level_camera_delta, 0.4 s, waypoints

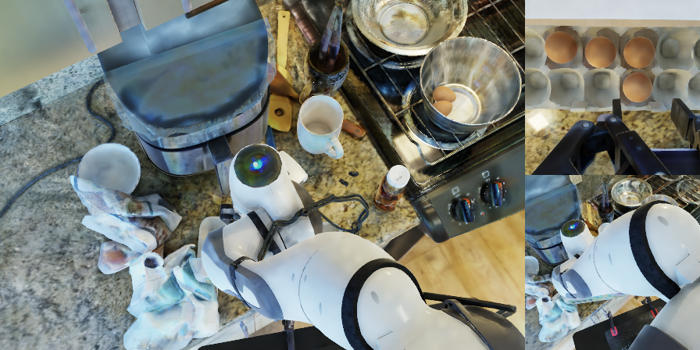R -7 1207 309, 0 100 1, -100 0 5, 50. Camera 1284, 0 95 32, 100 0 0

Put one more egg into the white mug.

R501556500500500500501
